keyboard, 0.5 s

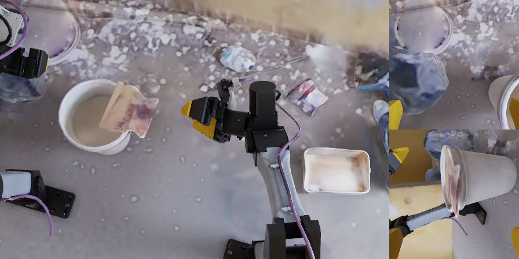R -6 1077 345, -94 27 21, 27 96 -4, 93. L -392 993 468, 13 88 46, 96 1 -29, 93. Camera 1303, 0 96 28, 100 0 0

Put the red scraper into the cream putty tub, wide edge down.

R> a22 f4 w6 q2 j6
